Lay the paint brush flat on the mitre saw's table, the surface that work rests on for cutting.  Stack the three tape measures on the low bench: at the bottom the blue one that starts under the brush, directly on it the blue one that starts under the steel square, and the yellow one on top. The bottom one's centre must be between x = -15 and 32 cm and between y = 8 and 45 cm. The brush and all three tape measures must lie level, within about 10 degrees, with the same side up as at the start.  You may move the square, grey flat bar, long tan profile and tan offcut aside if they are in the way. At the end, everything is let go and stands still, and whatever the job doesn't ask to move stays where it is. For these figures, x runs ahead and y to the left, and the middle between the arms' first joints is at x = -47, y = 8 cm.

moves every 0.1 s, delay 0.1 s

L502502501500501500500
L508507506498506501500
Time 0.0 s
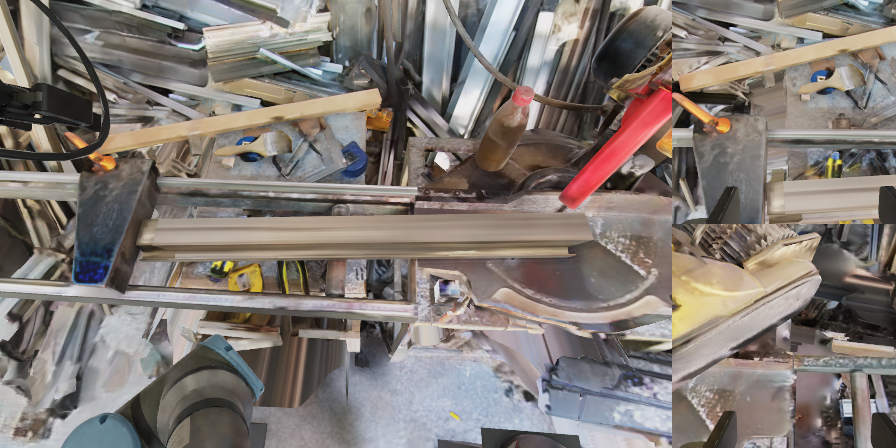C562 R678590312502588547600500495088 L415590331505588548600498493087

L517514512496512502500
L528522518494519503500
L539529522493523504500
L551537524492528505500
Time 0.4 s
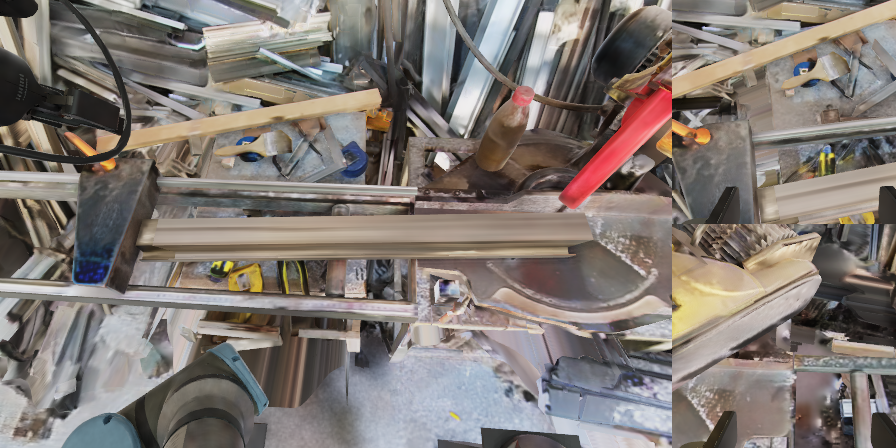C562 R678590312502588547600500495088 L424597337511591540596500473087

L563544524491532507500
L573550520490536508500
L583555514490538509500
L589558506491539510500
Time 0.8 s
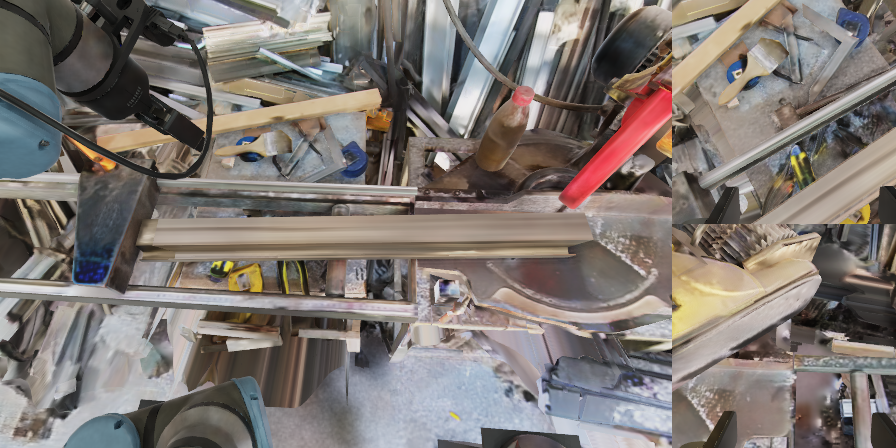C562 R678590312502588547600500495088 L446612343516595525580503440087

L593559497492539510500
L592560486492539511500
L588559478493537510500
L581555472495534510500
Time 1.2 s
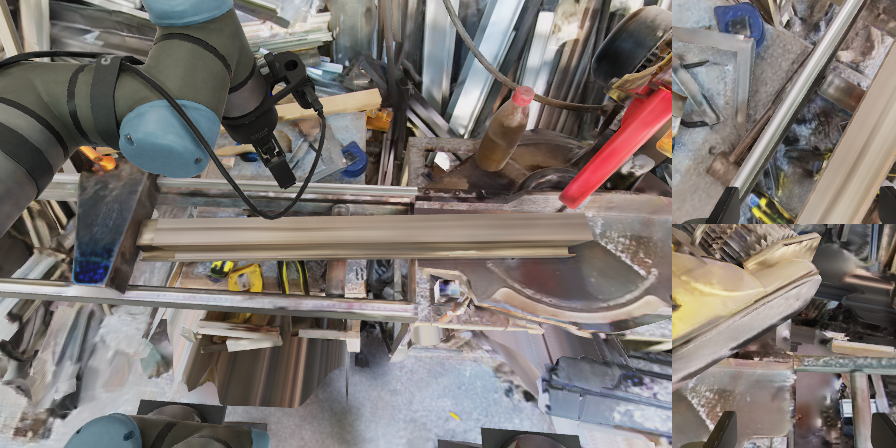C562 R678590312502588547600500495088 L479634341511599508541503409087

L570549470496529508500
L557542469497525508500
L542531475498519506500
L526519483499512504500
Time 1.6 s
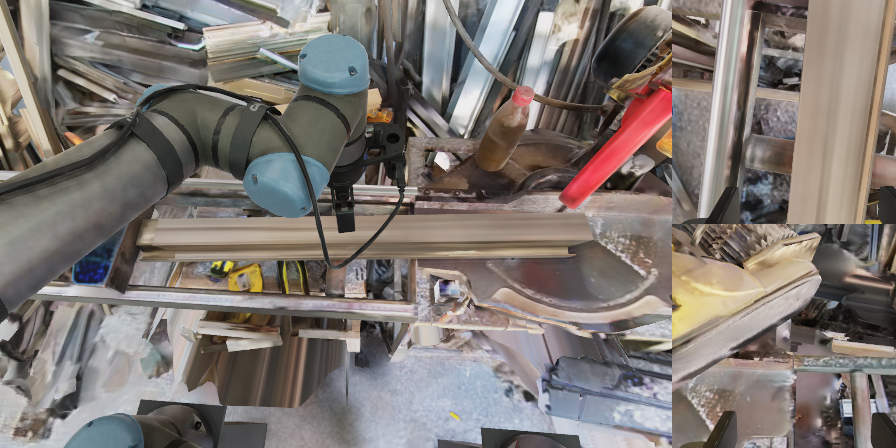C562 R678590312502588547600500495088 L505652329501600500503500400087

L511508493499505501500
L503502498
hold
hold
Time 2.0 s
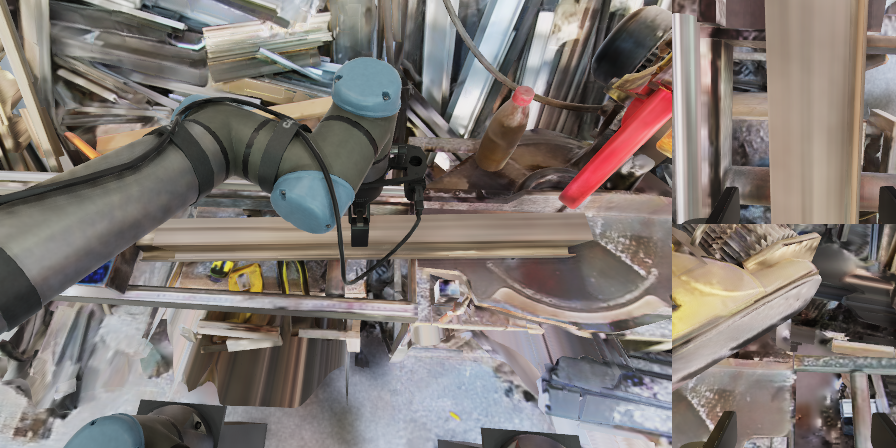C562 R678590312502588547600500495088 L508654327500600500499500400087

hold
L502504500
L504508499
L505511498
L505510498
L503507499
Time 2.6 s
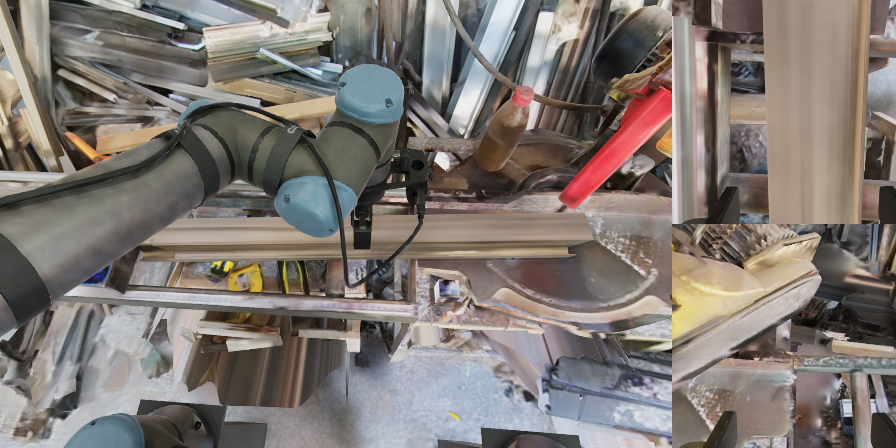C562 R678590312502588547600500495088 L509657327500600500499500400087

L502506499
L501506499
L501508499
L500507500
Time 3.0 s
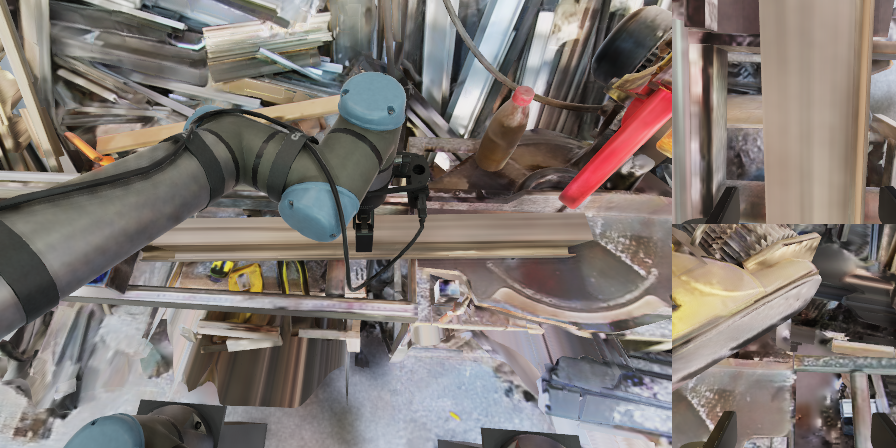C562 R678590312502588547600500495088 L509659327500600500499500400087

L500507500
L500506500
L500504500
L500503499
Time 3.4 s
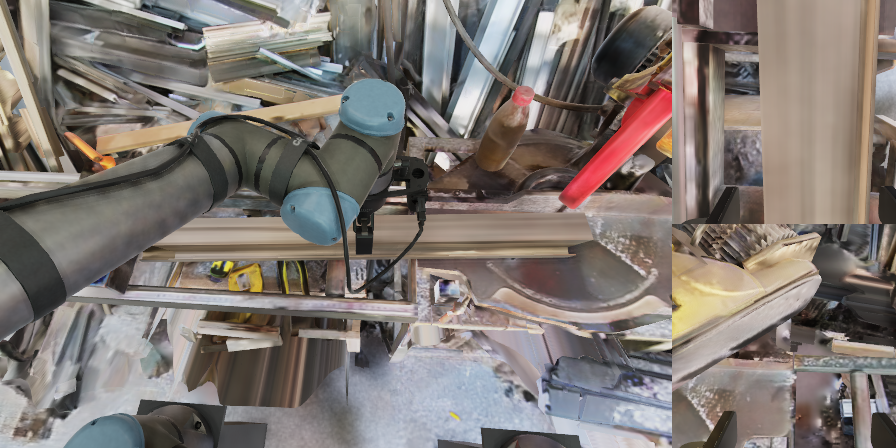C562 R678590312502588547600500495088 L510661327500600500499500400087

L500503500
L500505500
L500504500
L500502499500500500460
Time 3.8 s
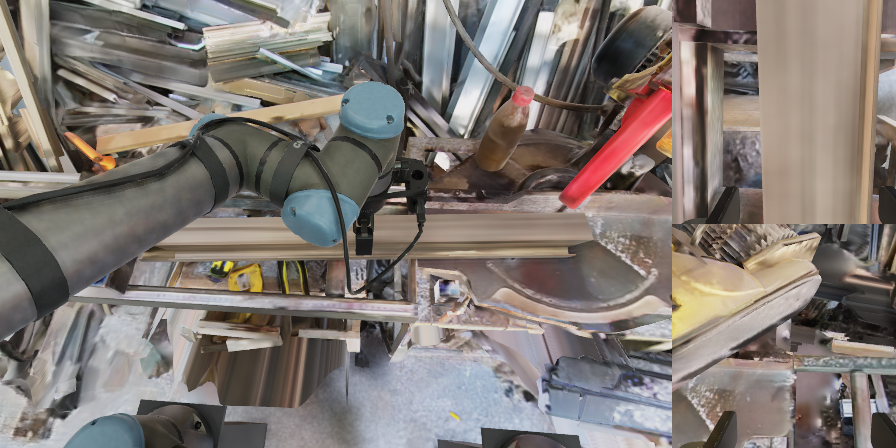C562 R678590312502588547600500495088 L509663327500600500499500400087

L500500500500500500460
L500500500500500500460
L500500500500500500460
L501500500500500500460
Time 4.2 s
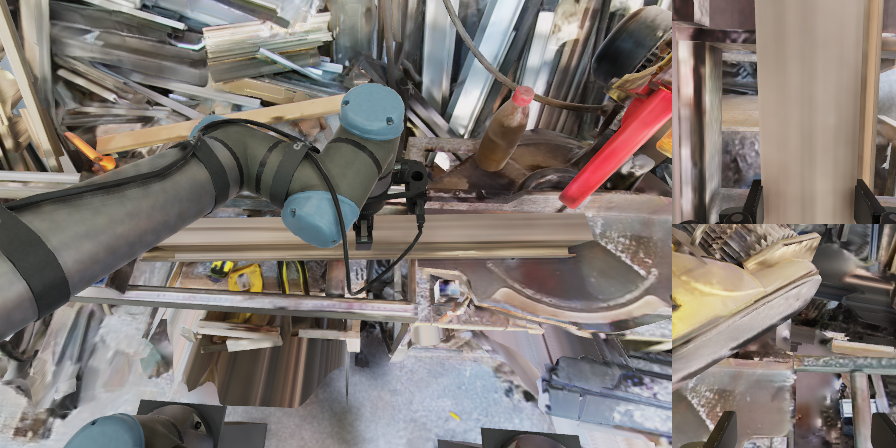C562 R678590312502588547600500495088 L509663327500600500499500400058

L500500500500500500460
L500500500500500500460
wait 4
L500495500
L500489500
L500489500
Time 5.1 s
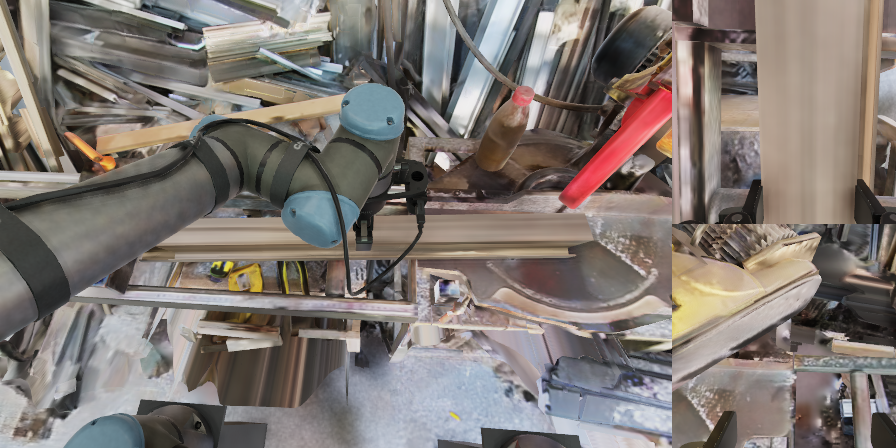C562 R678590312502588547600500495088 L509662327500600499499499400058

L501493501
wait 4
L501499494
L501500488500499500490
L500500483
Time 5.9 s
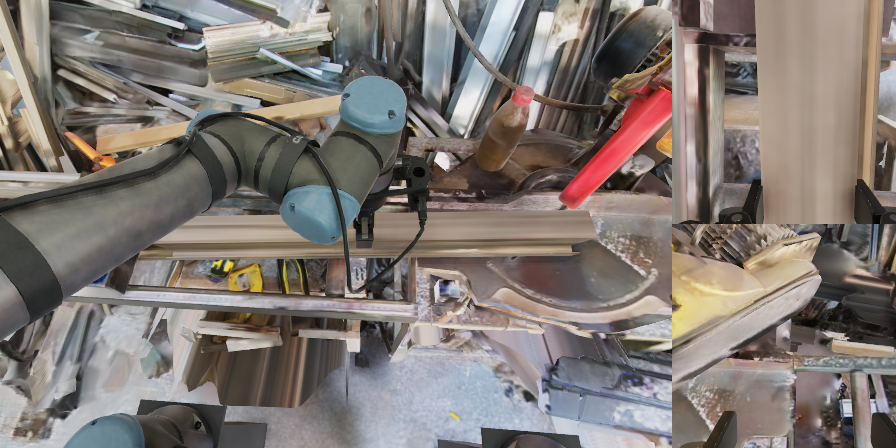C562 R678590312502588547600500495088 L510660326500600500499500400058

L500500487
L500500486500499500490
L500500485
L500500482
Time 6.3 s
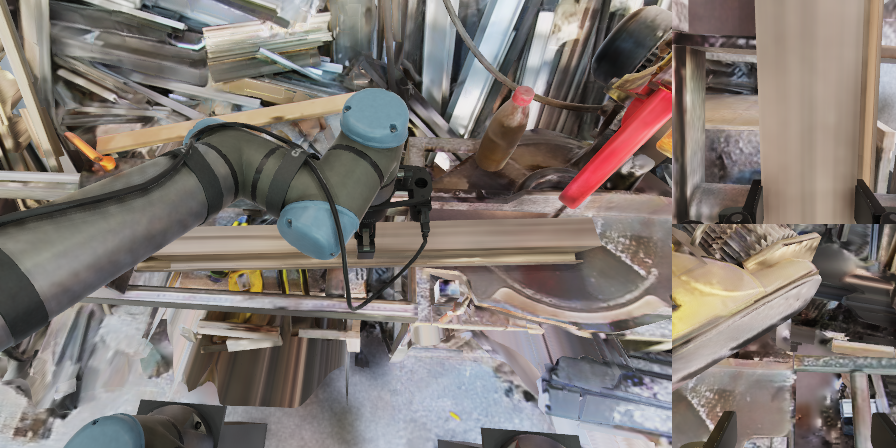C562 R678590312502588547600500495088 L510660320500600499500499400058

L500500483500499500490
L500501483
L500501483500498500490
L501500486
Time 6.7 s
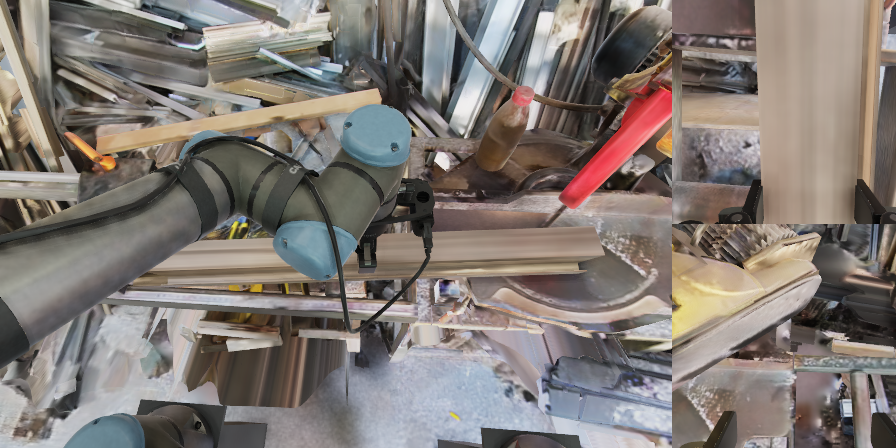C562 R678590312502588547600500495088 L510660315500600499501499400058

L501500486
L500500486
L500501483500499500490
L500500483
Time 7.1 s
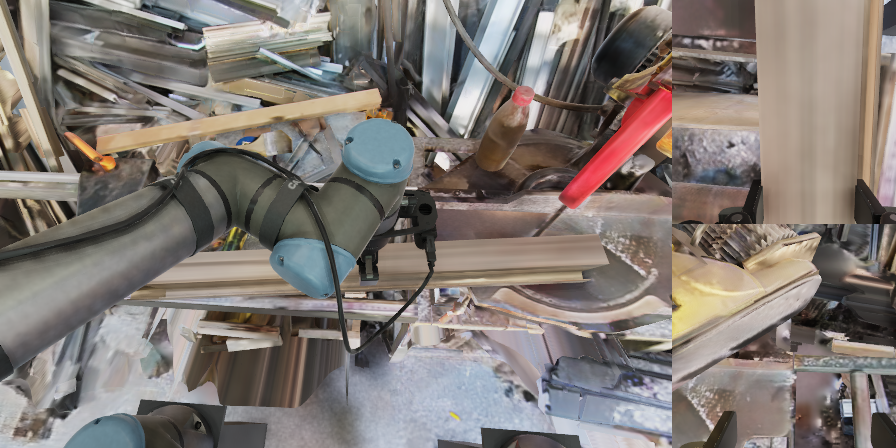C562 R678590312502588547600500495088 L510660309500600500503500400058

L501500483
L500500483500499500490
L500501484
L500501484
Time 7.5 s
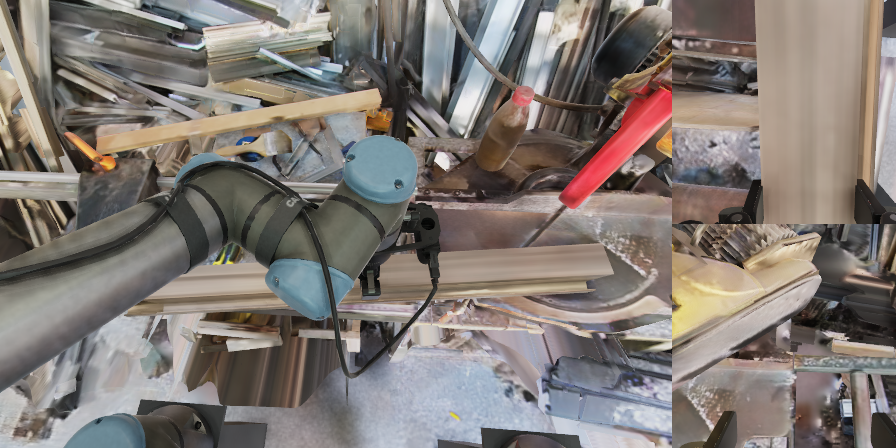C562 R678590312502588547600500495088 L510660303500600500504500400058

L500501484500499500490
L500500482
L500500483500498500490
L500500487
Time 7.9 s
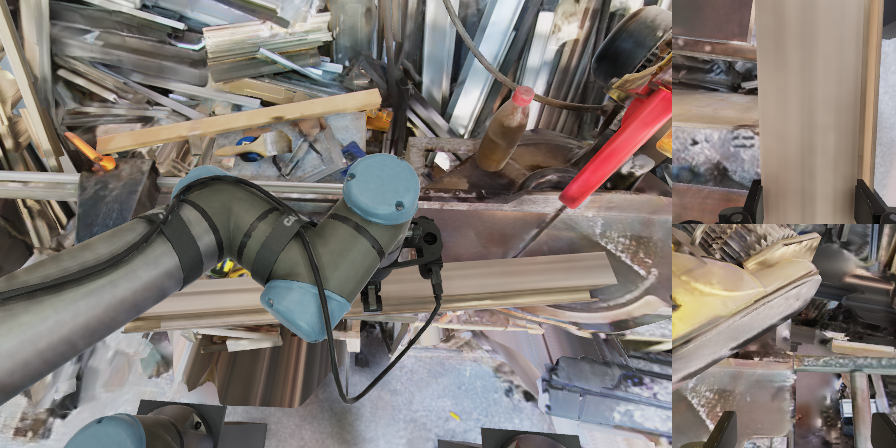C562 R678590312502588547600500495088 L510660297500600500505500400058

L500504493
L500507497
L500508499
L499507499
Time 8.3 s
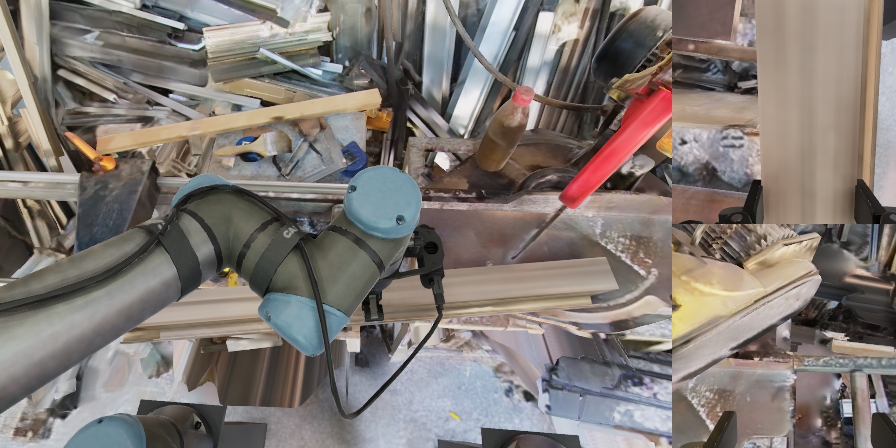C562 R678590312502588547600500495088 L510661295500600500506500400058

L499504499
L500503500
L500501500500500500530
L500501500500500500530
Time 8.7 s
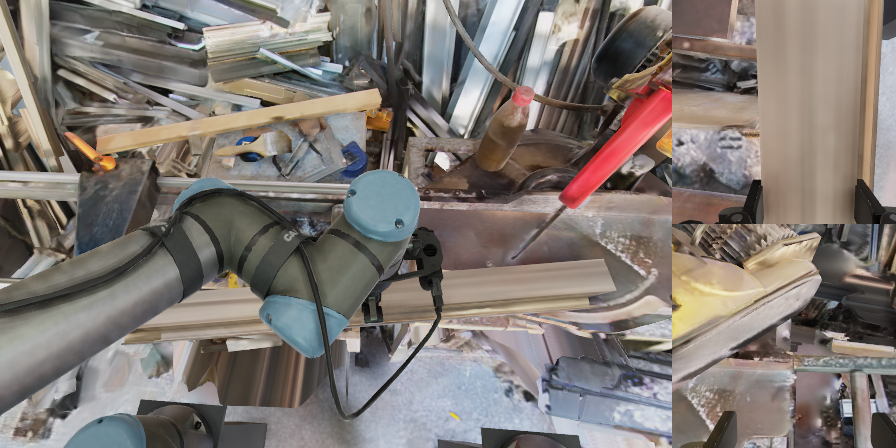C562 R678590312502588547600500495088 L510662295500600500506500400058

L500500500500500500530
L500501500500500500522
L500501500500500500510
hold
